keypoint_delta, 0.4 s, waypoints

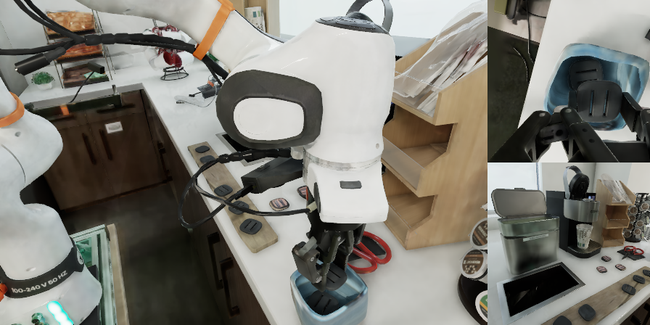R 96 380 317, -1 100 0, 77 0 64, 44. Camera 478, -4 49 87, 100 9 0

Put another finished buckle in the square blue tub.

R499546500533501526470501474
